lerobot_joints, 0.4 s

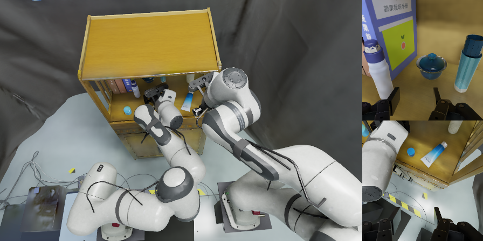R joints 28 -52 1 -156 1 122 2, 316 -133 272, 28 14 -95, 43 -90 -1, 55. L joints 71 -72 -109 -141 -18 185 -74, 583 112 75, 84 36 -40, 40 -92 2, 56. Camera -138 -15 1081, 46 -2 -89, -8 -100 -2
{"right_j1.pos": 27.6, "right_j2.pos": -51.9, "right_j3.pos": 1.0, "right_j4.pos": -155.9, "right_j5.pos": 0.8, "right_j6.pos": 121.6, "right_j7.pos": 1.8, "right_grip.pos": 63, "left_j1.pos": 70.5, "left_j2.pos": -71.7, "left_j3.pos": -108.6, "left_j4.pos": -141.3, "left_j5.pos": -17.6, "left_j6.pos": 185.1, "left_j7.pos": -74.2, "left_grip.pos": 63}

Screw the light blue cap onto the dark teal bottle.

{"right_j1.pos": 27.6, "right_j2.pos": -51.9, "right_j3.pos": 1.0, "right_j4.pos": -155.9, "right_j5.pos": 0.8, "right_j6.pos": 121.6, "right_j7.pos": 1.8, "right_grip.pos": 62, "left_j1.pos": 76.5, "left_j2.pos": -75.1, "left_j3.pos": -110.1, "left_j4.pos": -126.5, "left_j5.pos": -15.8, "left_j6.pos": 181.2, "left_j7.pos": -73.7, "left_grip.pos": 63}
